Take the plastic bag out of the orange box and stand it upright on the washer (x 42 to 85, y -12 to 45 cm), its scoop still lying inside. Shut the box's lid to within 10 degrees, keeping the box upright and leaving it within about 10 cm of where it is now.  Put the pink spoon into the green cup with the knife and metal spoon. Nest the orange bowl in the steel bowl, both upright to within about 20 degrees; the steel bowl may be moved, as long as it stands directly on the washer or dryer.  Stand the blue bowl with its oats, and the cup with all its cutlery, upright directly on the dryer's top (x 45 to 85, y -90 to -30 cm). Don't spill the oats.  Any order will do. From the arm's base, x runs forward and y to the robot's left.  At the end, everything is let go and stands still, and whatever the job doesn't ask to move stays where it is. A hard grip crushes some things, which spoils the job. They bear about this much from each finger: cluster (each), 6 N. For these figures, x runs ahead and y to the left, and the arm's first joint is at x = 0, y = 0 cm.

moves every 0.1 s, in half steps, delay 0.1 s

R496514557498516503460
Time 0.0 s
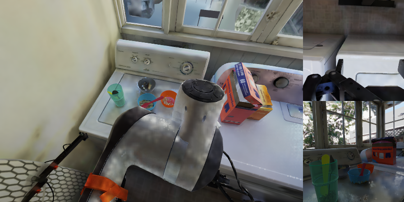C555 R521631283501600491404504527088e468570184

R489528615495534508460
R485538669491548511460
R487544702487554513470
R489546718486556515479
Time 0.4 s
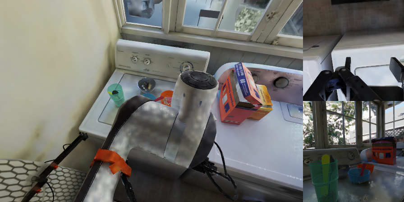C555 R519635296497600491409501541062e471567193

R493546723486558515489
R494544721487558516500
R494540718487558516500
R492536717488560514500
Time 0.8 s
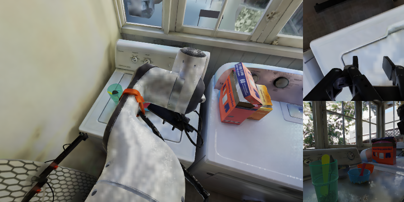C555 R516644328486598487426499568045e482563226

R491534719488560514500
R486534718488558514500
R484536714487558516500
R484536711486558517500
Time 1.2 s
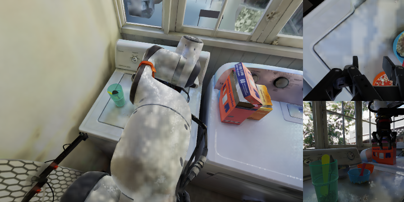C555 R514651358476597489450497586045e491571252

R484536711486558517500
R490524654490540512500
R495510599493524507500
R498492551495510504500
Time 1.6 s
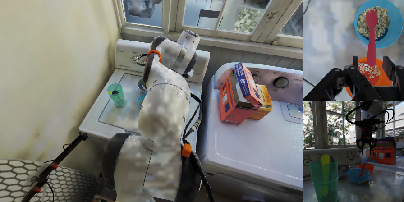C555 R513658382469595491470499596045e497585272

R496478521495506504500
R495474508
R492478505
R495488504
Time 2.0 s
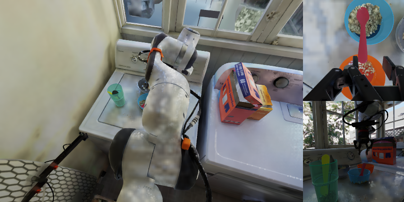C555 R512656384467594491472500596045e499590276

R498500503
R499506502
R499508502
R500504500
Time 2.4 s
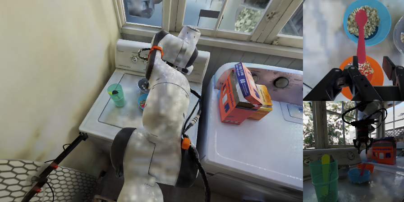C555 R512655385467594490473501596045e499591277

hold
R499496497
R499496497
R499496497
R499498497
R501498496
R505524492501502498500
R510550488501504498500
R512568486501506498500
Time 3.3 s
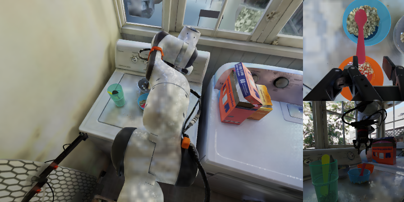C555 R512656385467594490473501596045e499591278

R513578484503506499500
R505570484
R501562484
R495552485
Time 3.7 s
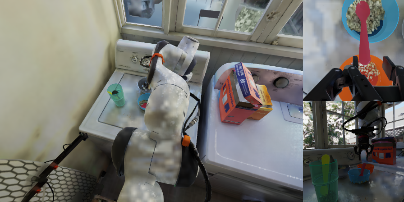C555 R513667384466594490476502597045e499591278

R493548486
R494532487506498499460
R496518488506498499460
R497506491506498499460
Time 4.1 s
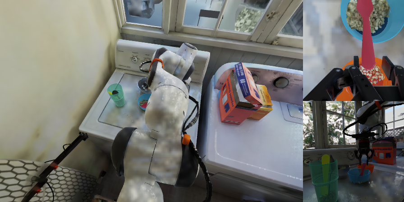C555 R513674383466593490477502597038e499591277

R498500492506498499466
R500500493506498499476
R500502493506498499478
R499504490504498498478
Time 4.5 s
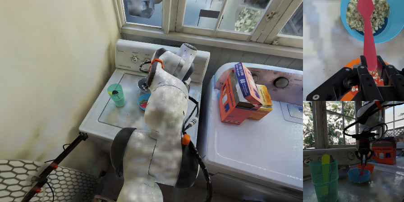C555 R513674383466594491478501597022e499590277

R498506489503498499478
R498508492
R499506494
R500504500
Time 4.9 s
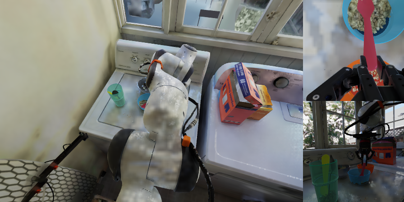C555 R512674382466594492477500597022e498588275

hold
R501502503
R501502503
R501502503
R501502503
R501502503
R501502503
R501502503
R501502503
R508464505
R516426505
R503392509511484498490
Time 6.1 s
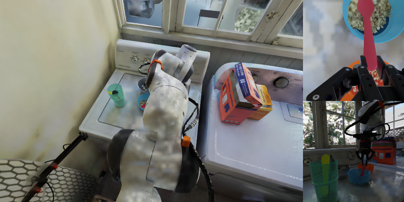C555 R513672382467594493477499597022e498587274

R489368510521470497490
R463372505534452496490
R441384499542440494490
R427402498548432493490
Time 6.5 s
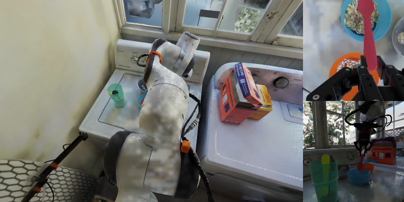C555 R510654386469595501458485589022e496583270

R422418495550430492490
R420426491552428491490
R421428489553428492490
R422426487553428492490
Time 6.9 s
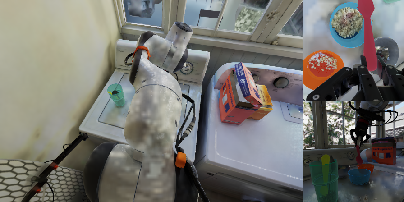C555 R499642389469594516428466561022e492575261

R425424487553430492490
R427424488556430491490
R427426488556430491490
R428432486556430491490
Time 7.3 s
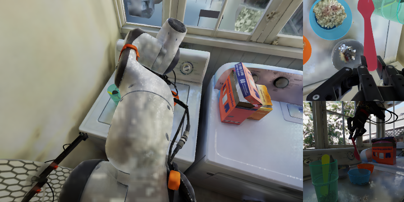C555 R488632390465589528413458526022e488570253

R428434486556428491490
R426440485557428489490
R426442485557430489490
R424448484557430489490
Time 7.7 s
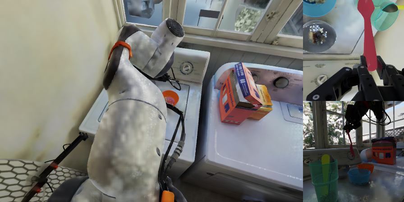C555 R475621390453580539412461474022e485567246

R423450483557430489490
R422456480557430489490
R422462477557430489490
R418470472557430489490
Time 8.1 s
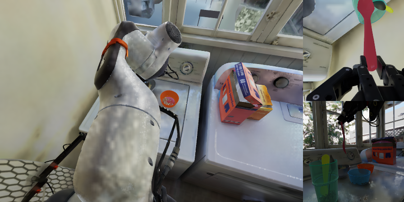C555 R464615389442570542427477435022e483566243

R415476466555428488490
R410486455554426490490
R407492451554426490490
R434494459539446495490
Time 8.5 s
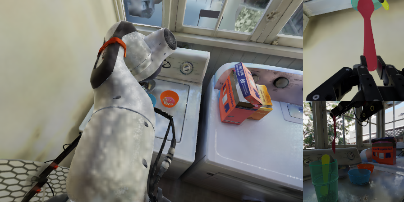C555 R453613386432562538451499413022e483565242

R459494471524468496490
R478492479511484498490
R488490482506492499490
R488488482503494499490
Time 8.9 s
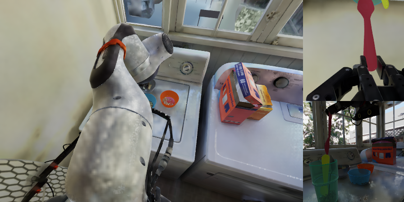C555 R448614384427559535465512407022e482565242

R488488482
R491490485
R495494490
R502498494
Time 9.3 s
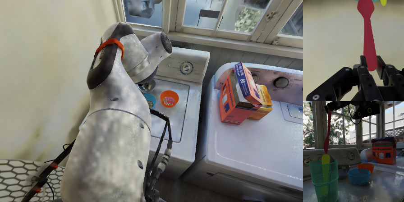C555 R446612382427559534468513406022e482565241

R504502498
R504502501
R502502504
hold
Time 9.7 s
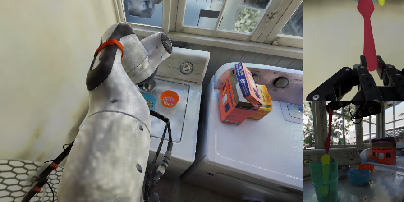C555 R446612381427559534468513406022e482565240

R498500503
R498500503
hold
R499500504
R499500504
R499524509497500501490
R498548513496500502490
R496578517
R495598523
R494610527
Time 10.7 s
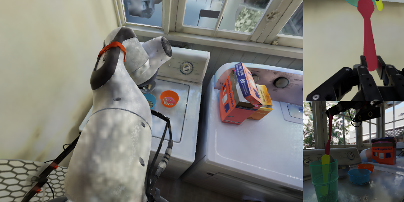C555 R446620382425559531469510406022e482566243

R493612529
R494604527
R494594524
R493576522
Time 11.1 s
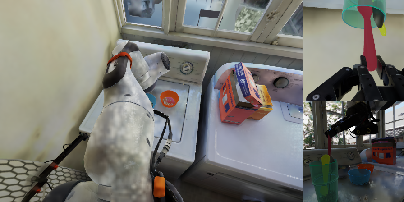C555 R445634384425558531469509406022e484567248

R494562520
R492554519
R492550519
R495536516
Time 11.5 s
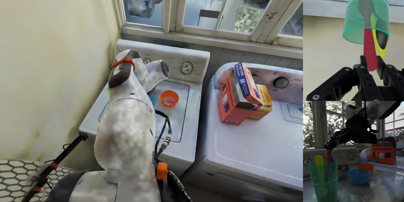C555 R445643385425558531469509406022e485569252

R494524513
R495514511502502497514
R495508511502502497511
R495506511502502497511
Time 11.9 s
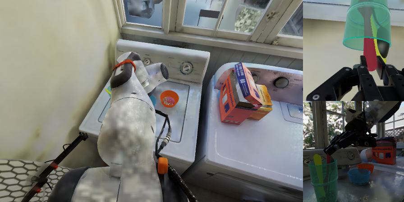C555 R445647386425558531469509405025e485570253

R495506511502502497505
R496506509
R498506506
R502504504
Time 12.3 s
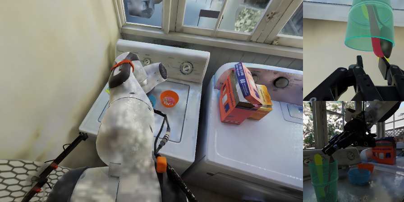C555 R444647387425559532468511406033e485570253

R503504502
R504502501
hold
hold
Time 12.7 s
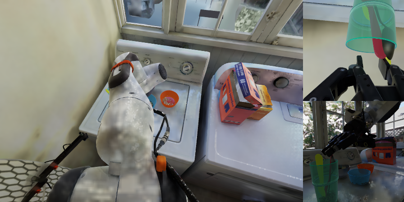C555 R444648387426559532468511406033e485570254

hold
hold
hold
R513462494
R528426490
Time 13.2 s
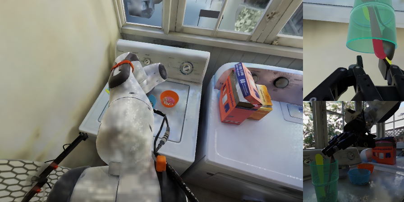C555 R444647387426559532468511406033e485570253

R575430477494508487507
R617448464489518473507
R654490450482526457506
R673524444479534448500
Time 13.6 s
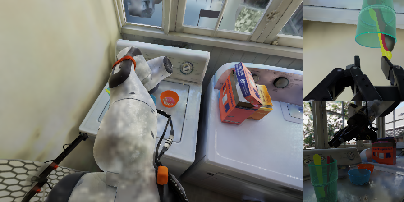C555 R458640387434566536463514408040e485568249

R681552442478538443500
R681564442477542440500
R681568442479542441500
R683564443479542441500
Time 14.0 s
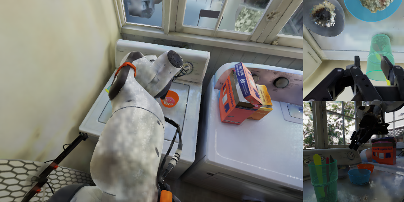C555 R486648382464585538451517414040e485566244

R685562444482542440500
R685560447482542440500
R626540458489532459500
R569520471494520477500
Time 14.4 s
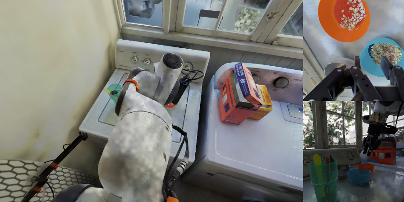C555 R511657376494594533443524421040e486566243

R527508484498510489500
R511500490499506494500
R508500491501506496500
R507500490501506496500
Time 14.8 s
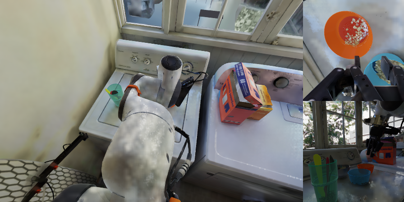C555 R516658375501595532441526424040e486566243

R505500492
R502500489
R501498491
R500496493
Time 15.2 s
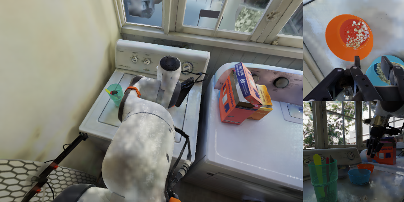C555 R517659374503595532440527425040e486566243

R499496494
R498496499
hold
hold
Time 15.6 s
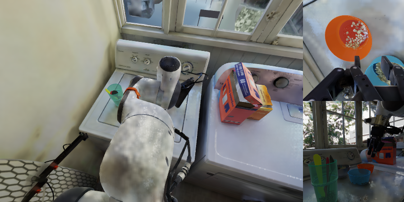C555 R517658374504595532440528425040e486565242

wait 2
R501532503
R501562503
R501584506
R502596508
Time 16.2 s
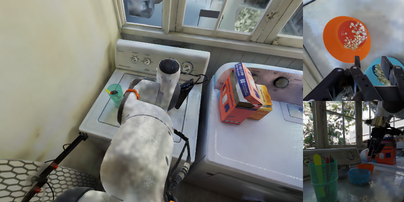C555 R516663373504595532440528425040e486566243

R502588516
R501576520
R502566525
R501560527
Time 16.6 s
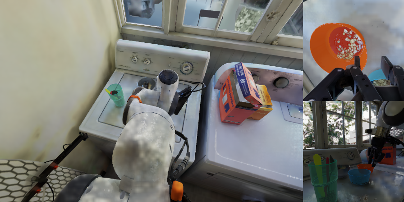C555 R517674373504595532440528425040e488567247

R502542523499500502460
R500526519499500502460
R501512517500500500463
R501504517500500500472
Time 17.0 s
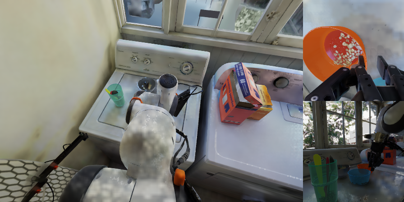C555 R517680374503595531440527425023e490569250

R501502517500500500482
R502502516500500500491
R502502516
R500504514
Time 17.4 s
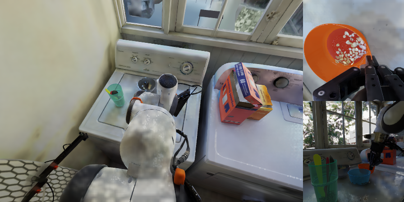C555 R517680375504595532440527425003e490569251

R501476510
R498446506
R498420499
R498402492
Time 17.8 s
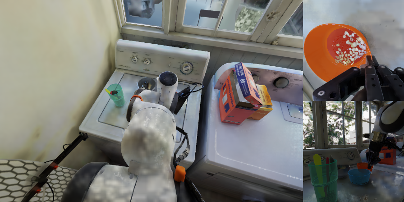C555 R517677378504594533440528425003e490569251

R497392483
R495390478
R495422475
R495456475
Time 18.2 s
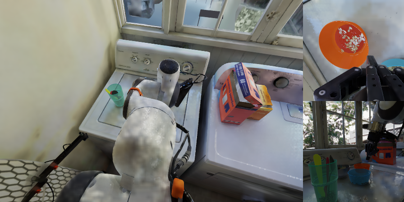C555 R518661379504594533440529426000e488568247

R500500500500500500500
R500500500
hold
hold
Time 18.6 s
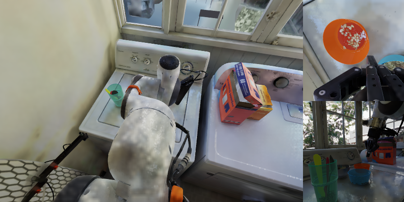C555 R518660379504594533440529425000e488567246

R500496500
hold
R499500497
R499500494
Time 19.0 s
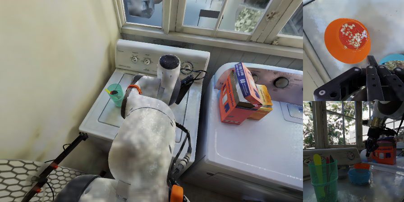C555 R518659380505594534440529426000e488567246

R501500496
R501500496500500500540
R501500496500500500540
R501500496500500500538
R501500496500500500528
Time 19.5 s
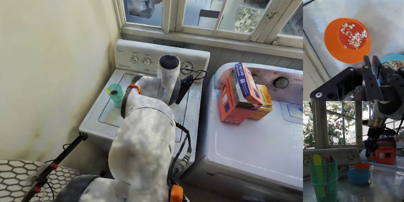C555 R518659380505594534440529426016e488567246

R501500496500500500519
R498500496500500500510
R497528501
R496556507499500502500
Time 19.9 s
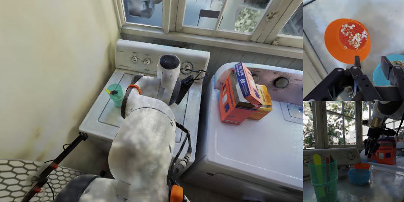C555 R518660379505594533440529426040e488567247

R494576513
R497586519499500502500
R499580523
R502570523
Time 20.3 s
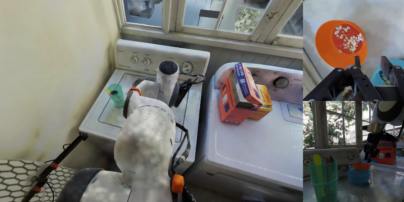C555 R517670380503595532440527425040e489569251

R504560524
R506554523
R506536520501500498460
R506522516501500498460
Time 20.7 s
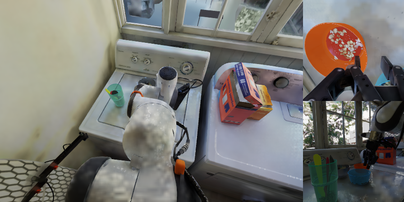C555 R517679382503595531440527425037e491571255

R505508515503500499463
R505500515503500499473
R505498515503500499482
R506500513503500499492
